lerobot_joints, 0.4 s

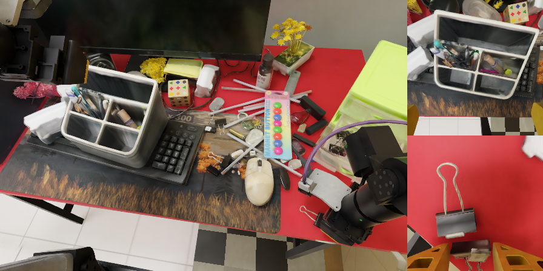R joints 11 75 36 -49 -1 -45, 184 -210 22, 2 3 -100, 83 -55 0, 31. L joints 14 78 97 -84 5 11, 273 300 296, 45 2 -89, 3 -100 -1, 93. Camera 42 4 542, 51 14 -85, 16 -99 -7
{"right_j1.pos": 11.1, "right_j2.pos": 75.4, "right_j3.pos": 36.4, "right_j4.pos": -49.2, "right_j5.pos": -1.5, "right_j6.pos": -45.4, "right_grip.pos": 33, "left_j1.pos": 13.6, "left_j2.pos": 77.5, "left_j3.pos": 97.2, "left_j4.pos": -83.5, "left_j5.pos": 5.0, "left_j6.pos": 10.8, "left_grip.pos": 100}

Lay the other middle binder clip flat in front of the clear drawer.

{"right_j1.pos": 11.2, "right_j2.pos": 76.2, "right_j3.pos": 35.6, "right_j4.pos": -48.0, "right_j5.pos": -1.4, "right_j6.pos": -45.6, "right_grip.pos": 26, "left_j1.pos": 13.6, "left_j2.pos": 77.5, "left_j3.pos": 97.2, "left_j4.pos": -83.5, "left_j5.pos": 5.0, "left_j6.pos": 10.8, "left_grip.pos": 100}
